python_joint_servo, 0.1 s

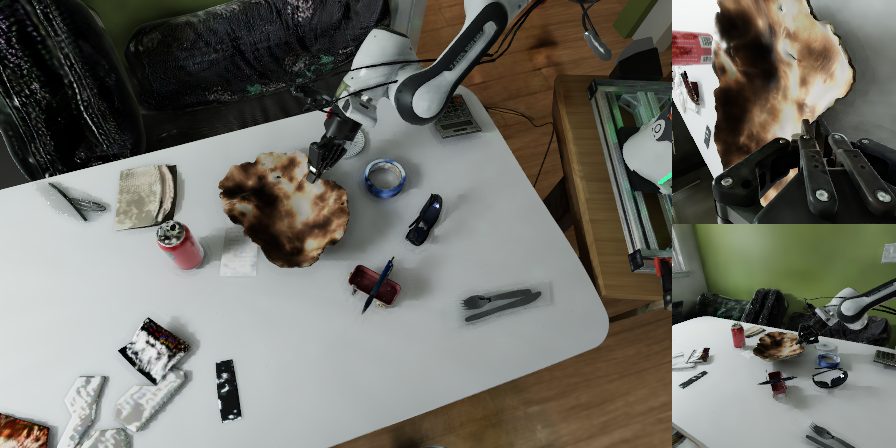R joints -49 82 57 -92 -41 165 -139, 765 78 46, 45 55 -70, -44 -54 -71, 11. Camera 674 623 881, 3 -46 -89, -100 -7 0
arm.servo_j([-0.855, 1.424, 0.997, -1.608, -0.717, 2.887, -2.433])
arm.gripper.move(0.011)

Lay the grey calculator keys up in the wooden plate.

arm.servo_j([-0.862, 1.373, 0.962, -1.664, -0.739, 2.930, -2.388])
arm.gripper.move(0.000)
